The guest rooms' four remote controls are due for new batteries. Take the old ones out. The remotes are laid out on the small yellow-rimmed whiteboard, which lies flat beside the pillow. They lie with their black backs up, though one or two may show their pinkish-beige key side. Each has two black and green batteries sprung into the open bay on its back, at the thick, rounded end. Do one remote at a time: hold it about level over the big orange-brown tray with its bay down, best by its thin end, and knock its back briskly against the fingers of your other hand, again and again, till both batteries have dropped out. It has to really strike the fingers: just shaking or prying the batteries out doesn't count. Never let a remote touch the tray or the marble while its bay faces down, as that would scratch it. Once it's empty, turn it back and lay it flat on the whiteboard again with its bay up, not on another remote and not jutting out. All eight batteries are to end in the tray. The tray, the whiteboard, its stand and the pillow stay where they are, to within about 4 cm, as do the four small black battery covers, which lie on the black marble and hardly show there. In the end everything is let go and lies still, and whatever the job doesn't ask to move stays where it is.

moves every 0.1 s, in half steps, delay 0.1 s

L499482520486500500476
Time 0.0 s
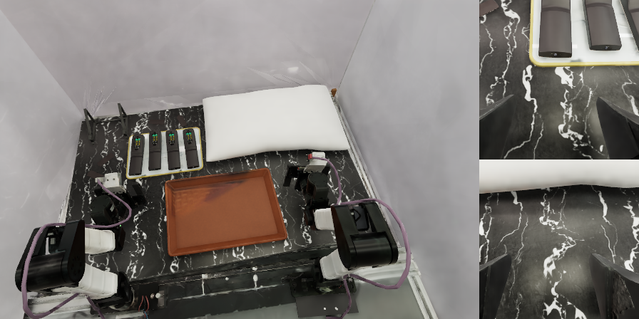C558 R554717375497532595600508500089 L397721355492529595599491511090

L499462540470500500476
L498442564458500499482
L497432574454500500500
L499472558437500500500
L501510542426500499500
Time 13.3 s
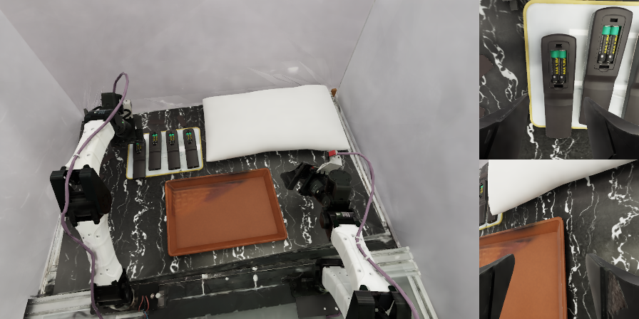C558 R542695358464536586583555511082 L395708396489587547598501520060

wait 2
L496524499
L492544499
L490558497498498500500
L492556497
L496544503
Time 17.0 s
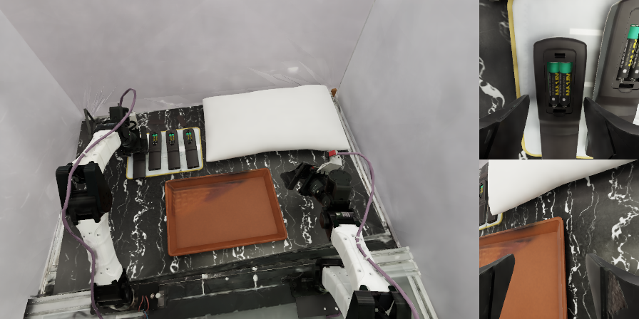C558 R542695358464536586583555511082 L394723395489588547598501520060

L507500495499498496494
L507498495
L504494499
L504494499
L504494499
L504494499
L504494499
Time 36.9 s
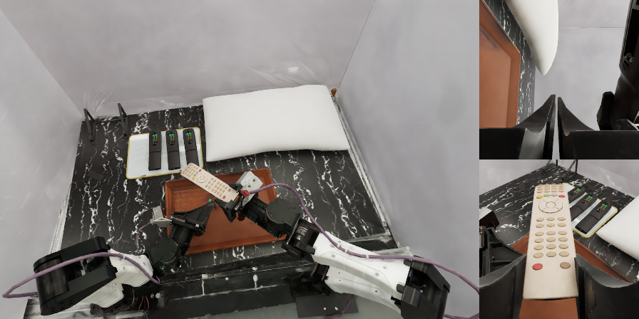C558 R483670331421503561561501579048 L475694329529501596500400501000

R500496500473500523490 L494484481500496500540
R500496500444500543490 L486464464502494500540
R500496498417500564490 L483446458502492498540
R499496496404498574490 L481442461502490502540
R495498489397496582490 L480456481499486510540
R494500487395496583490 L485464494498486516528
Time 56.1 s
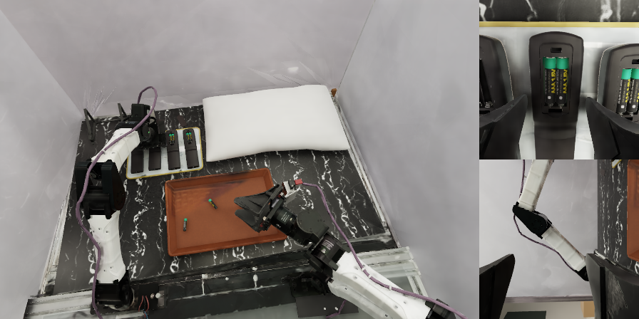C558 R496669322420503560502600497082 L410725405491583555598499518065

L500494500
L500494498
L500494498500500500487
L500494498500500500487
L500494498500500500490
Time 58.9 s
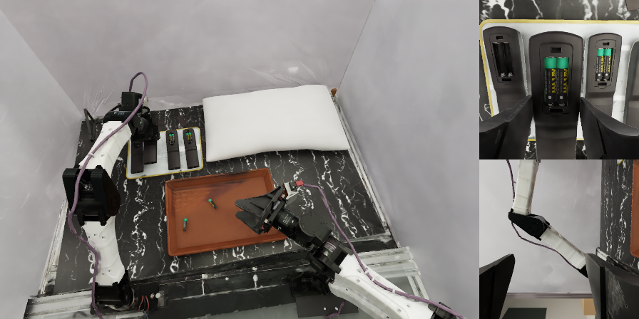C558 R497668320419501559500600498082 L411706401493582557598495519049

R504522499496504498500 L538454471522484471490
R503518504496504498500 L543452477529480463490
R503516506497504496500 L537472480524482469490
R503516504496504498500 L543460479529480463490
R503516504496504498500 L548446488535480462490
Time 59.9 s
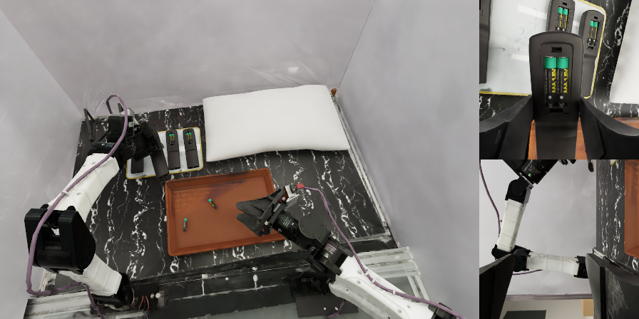C558 R497671320420503560501600497082 L423693379506569572586460531049

L546446484533480460490
L538460489527482465490
L542458483529480463490
L546452486531478460490
L540468487527480465490
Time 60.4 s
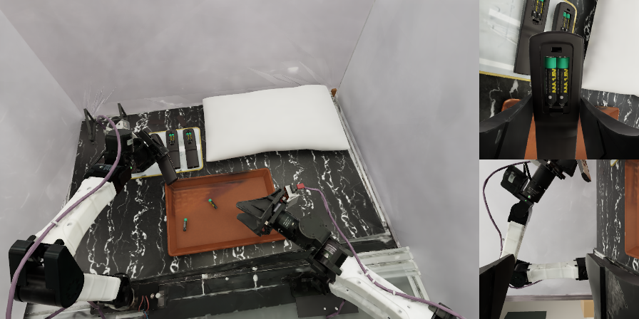C558 R497671320421503561501600497082 L431687371512558581575441531049

L545466481527478463490
L546458486531474462490
L538468489528476467490
L545466481529476463490
L542458483531472460490
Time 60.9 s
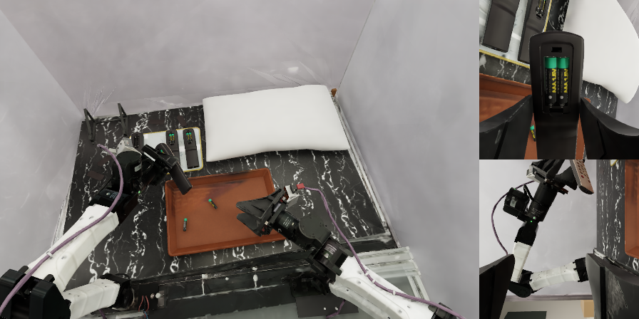C558 R497671320421503561501600497082 L442685360515546587561426528049

L534464490529472465490
L541462481529472461490
L541458481529468459490
L530464486527470463490
L535462478527470459490
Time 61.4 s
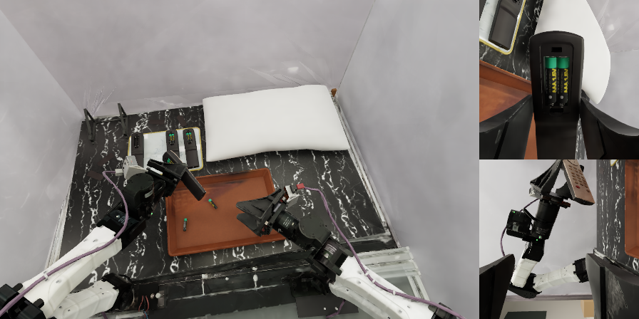C558 R497671320421503561501600497082 L453682351515532593545413523049

L533458478530466457490
L524464483525468461490
L534462474527468459490
L530460474528464455490
L521466478525466461490
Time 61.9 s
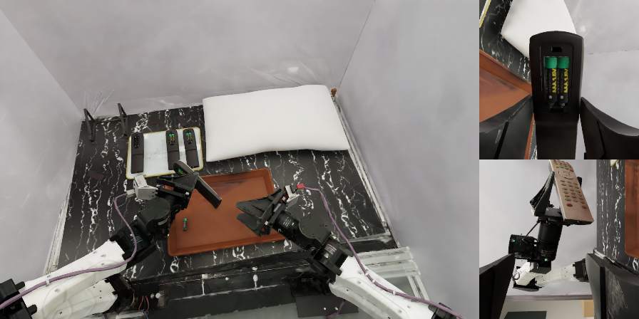C558 R497671320421503561501600497082 L463677342511518598527405515049

L530472472523468459490
L526474471524464457490
L519480476521466460490
R482500514 L510486485516474470490
R464500526 L485490504509476479490
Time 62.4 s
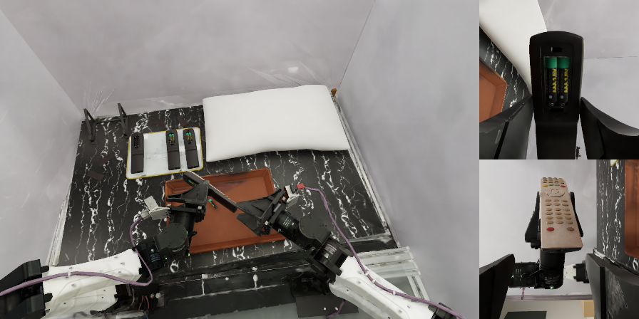C558 R497671320421503561501600497082 L474673334505504600508400504049

R466496526 L478492513506480485490
R462488529 L489504511503486492490
R470464528509502507500 L497506510501492494490
R468460530509502507500 L505500509501498492490
R470460530509502507500 L507504507501498494490
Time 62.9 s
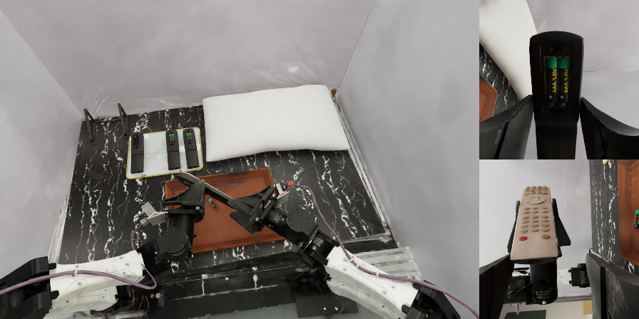C558 R491676323420507559504600493082 L471672334495501600502400501049

R474458527509502507500 L505500505
R484462518509502507500 L506496503
R484460516509502507500 L504494502
R484460518509502507500 L502494500
R481464520509504507500 L502496500
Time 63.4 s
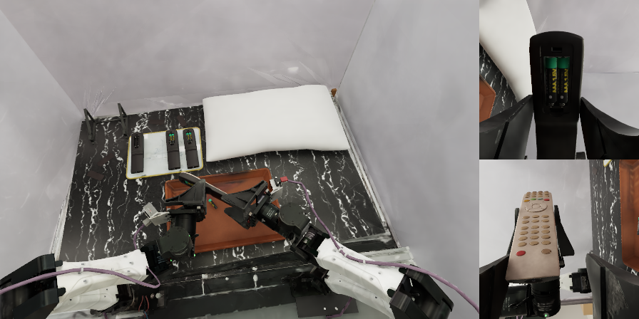C558 R487676326420508559504600493082 L471672335494500600499400500049

R481466522507504505500 L502498500
R484466518507504505500 L502498500
R488466517507504505500 L504498501
R492466513507504505500
R495468511507502505500
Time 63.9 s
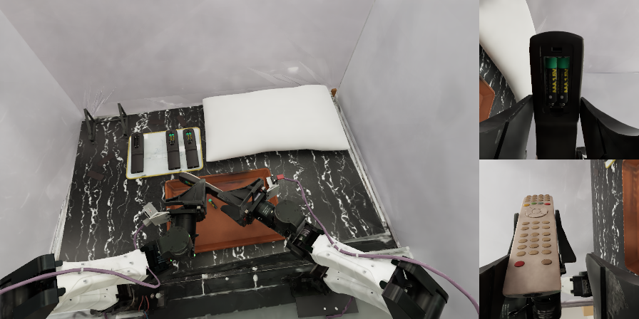C558 R485675328420507559504600493082 L471672335495500600499400500049

R495470511507502505500
R495472509507502505500
R495472509505502505500
R497474508506502503500
R499478506506502503500 L498504500
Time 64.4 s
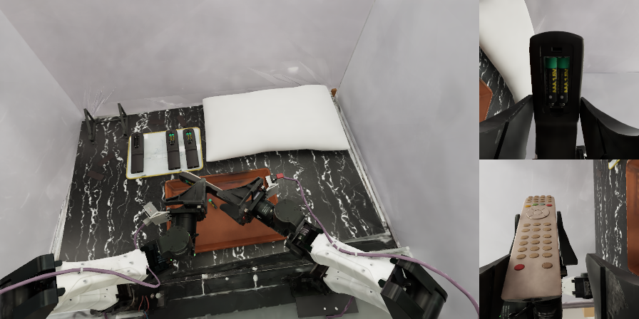C558 R484673329420505560503600495082 L472671335495500600498400500049

R501488504 L498506500
L498506500
L498506500
L498506500
L498506500
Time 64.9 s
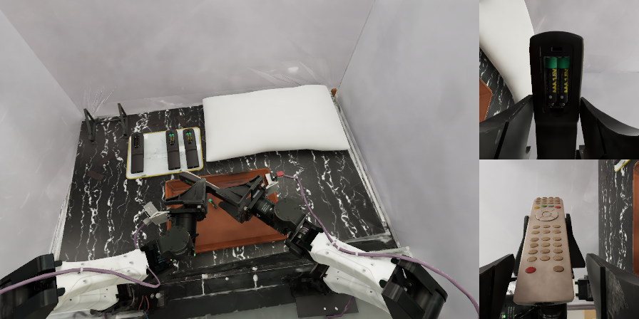C558 R484671329420504560502600496082 L472671335495500600498400500049

L498506500
L498504500
L498504500
hold
hold
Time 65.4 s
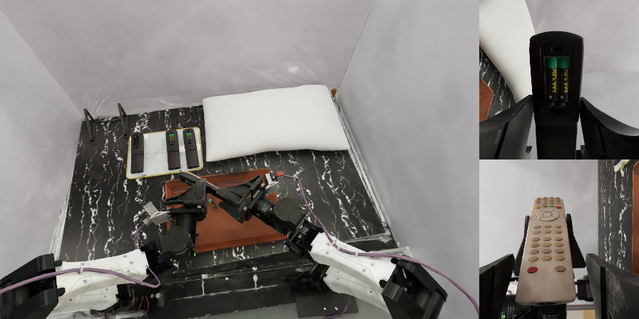C558 R484671329420504560502600497082 L472672335495500600499400500049

hold
R500500500500500500460
R500502500500500500460
R500502500500500500460
R500504500498500500460
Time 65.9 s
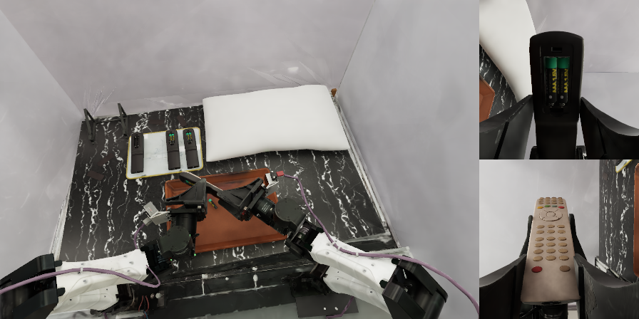C558 R484671329420503560501600497048 L472672335495501600500400501049

R500504500498500500460
R500504500498500500460
R500504500 L500500500500500498524
R500504500 L500500500500500498524
R500504500 L500500500500500498523
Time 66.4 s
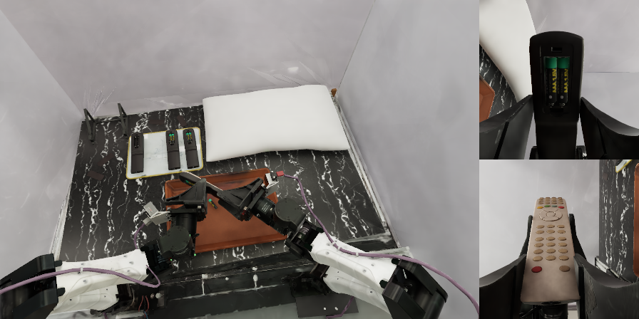C558 R484671329420503560502600497048 L472672335495501600500400500059

hold
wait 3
L500504470
L502504440
L499504429
L492502418
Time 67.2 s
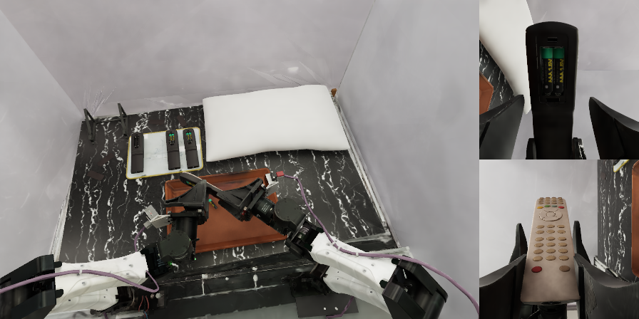C558 R484671329420504560502600496048 L473671330497500600498400500072

L482504419499492504500
R500498500529500479490 L484536454499502508500
R500498500558500457490 L489564489499512508500
R500498500578500441490 L491588527499522508500
R500492500587500436490 L508590535499532506500
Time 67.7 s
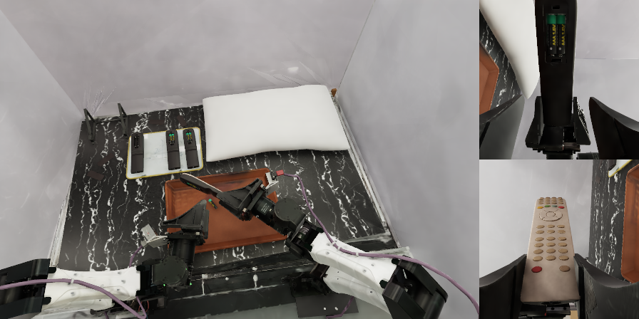C558 R484673329421505561511599507048 L473676319502500600498400500072

R498480500580498444490 L523570527502538500500
R498478502588498439490 L532556520502542496460
R499480504595500431490 L534546516505544493460
R501482504604500425490 L527526509505536493460
R503480506611500421490 L524508503507528493466
